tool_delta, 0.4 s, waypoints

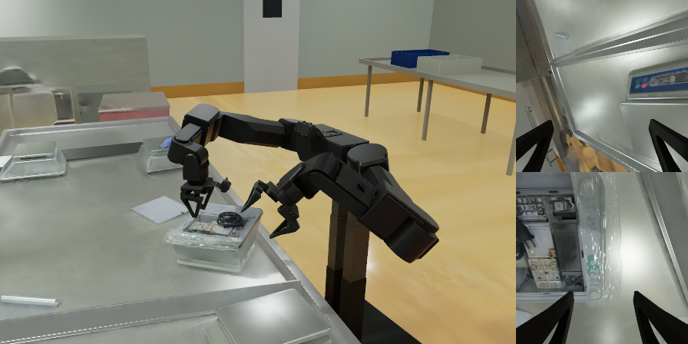R -181 614 1346, 1 100 0, -29 0 -96, 60. L 2 535 1102, -71 71 1, 71 71 -1, 99. Base. Camera 843, 0 34 94, 100 0 0

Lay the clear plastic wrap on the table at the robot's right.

R500500501500502501501 L500500500500500499500 B508504502
